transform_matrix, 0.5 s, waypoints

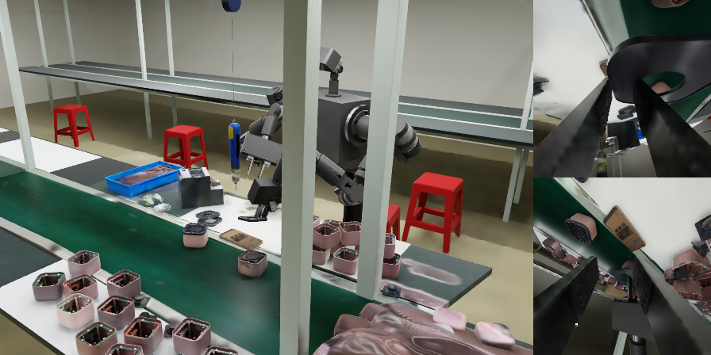R 407 6 219, 55 32 -77, -78 52 -34, 36. L 489 183 139, 16 -39 -91, 98 -4 18, 21. Camera 1340 1479 853, -53 -78 -34, -83 56 0
right matrix: -0.291 -0.782 0.552 0.407 -0.792 0.520 0.319 0.006 -0.537 -0.344 -0.770 0.219; gripper: 0.036
left matrix: 0.108 0.982 0.155 0.489 0.919 -0.039 -0.392 0.183 -0.378 0.185 -0.907 0.139; gripper: 0.021

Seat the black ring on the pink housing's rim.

right matrix: -0.290 -0.782 0.552 0.407 -0.792 0.519 0.320 0.006 -0.537 -0.344 -0.770 0.219
left matrix: -0.246 0.950 0.191 0.542 0.807 0.310 -0.502 0.249 -0.537 0.031 -0.843 0.126; gripper: 0.004
